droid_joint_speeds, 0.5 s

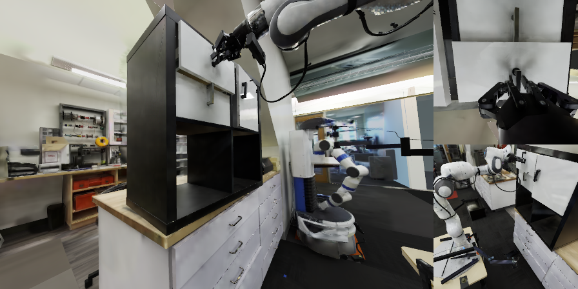R joints -2 -9 4 -100 -22 170 25, 700 41 659, 98 -4 -20, 5 100 4, 31. Camera 391 519 265, 56 -82 5, -82 -57 -5

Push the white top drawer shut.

[0.00, 0.08, 0.00, 0.09, 0.02, -0.01, -0.02, 0.65]
